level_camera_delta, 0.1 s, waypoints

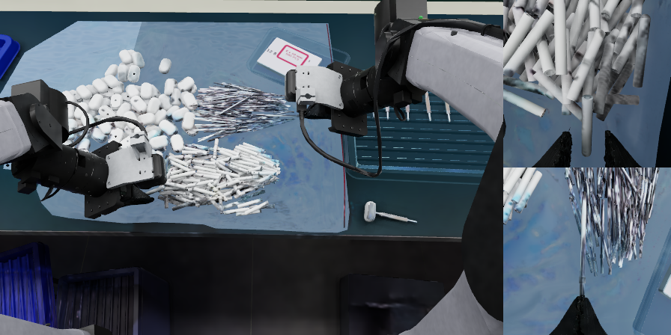R 93 498 327, -51 83 24, 3 -26 97, 1. L -182 542 207, 48 87 8, 18 0 -98, 24. Camera 557, -1 91 42, 100 1 0

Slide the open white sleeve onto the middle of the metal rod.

R500500500499500500499 L501501500500499499476
